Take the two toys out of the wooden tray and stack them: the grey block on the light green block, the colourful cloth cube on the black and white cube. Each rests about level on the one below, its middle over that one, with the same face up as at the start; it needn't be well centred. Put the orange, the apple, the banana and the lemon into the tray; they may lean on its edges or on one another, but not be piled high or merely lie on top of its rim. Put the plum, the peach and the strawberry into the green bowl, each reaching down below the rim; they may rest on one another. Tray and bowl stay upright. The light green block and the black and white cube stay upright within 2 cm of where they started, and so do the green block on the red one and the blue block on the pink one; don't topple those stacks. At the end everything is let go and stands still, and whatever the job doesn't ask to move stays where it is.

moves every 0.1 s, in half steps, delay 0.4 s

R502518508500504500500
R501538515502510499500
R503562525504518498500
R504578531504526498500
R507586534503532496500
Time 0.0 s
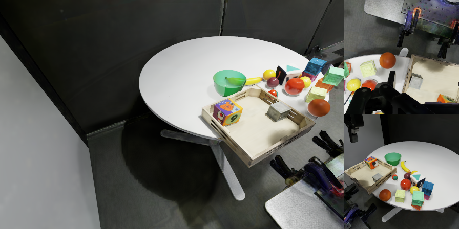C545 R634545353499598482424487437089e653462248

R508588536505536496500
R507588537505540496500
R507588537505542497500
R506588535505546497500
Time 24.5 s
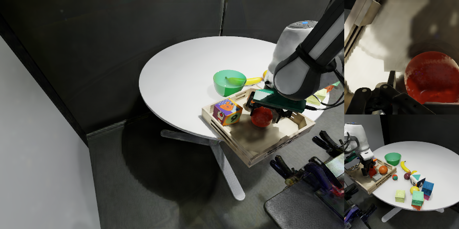C545 R577633364500600500413500549089e605471311

R505494496
R502494495
R501494493
R501494493
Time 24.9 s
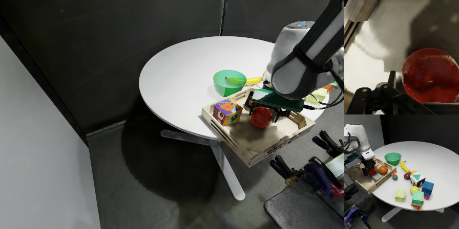C545 R577633365500600501413500548088e604472312

R500494496
R500494496
R501494497
R501496497
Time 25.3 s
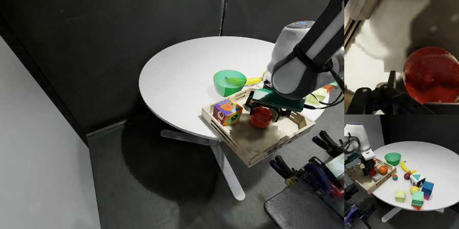C545 R577633365500600500413500548088e604472311

R503498496
R503500496
hold
hold
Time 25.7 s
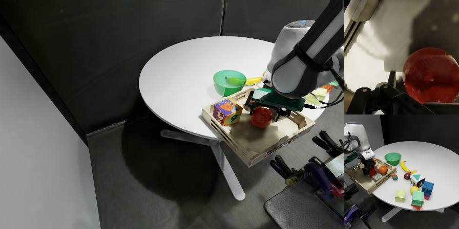C545 R577632365500600500413500548088e605472311

hold
hold
hold
R499478503
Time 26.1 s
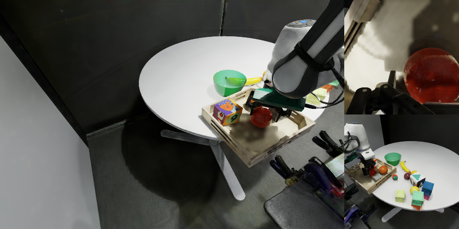C545 R577632364500600500413501549088e605471310

R499458503
R504430503500506500500
R510408502500510500500
R521410503500524500500
R531422505500538500500
R541446507500546500492
R547466511499550498492
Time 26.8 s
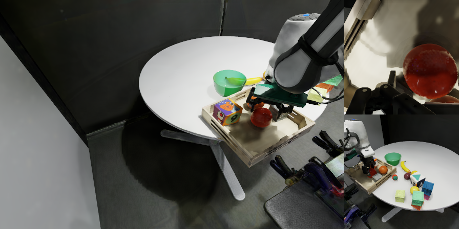C545 R578625366500600500413500550088e608468306

R549482514501552497486
R548492517500552496492
R546498518500550496494
R542502518500546496500
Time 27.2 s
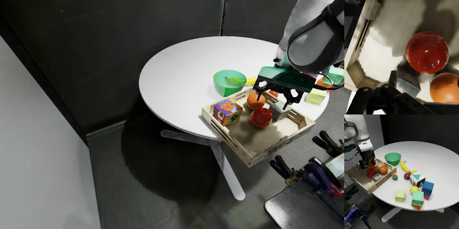C545 R581616367498600500423499564083e615463300

R535504517501538497500
R529504515501530497500
R525506515501524497500
R522506514501520497500
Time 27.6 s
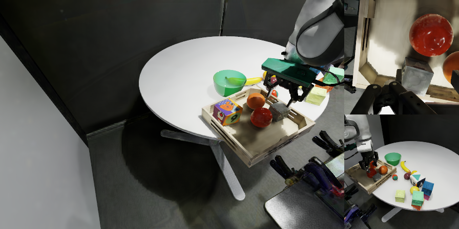C545 R588614369499600500441499581072e618462300

R521508516501518497500
R521508516499518498500
R522510518499518498500
R519510516501514497500
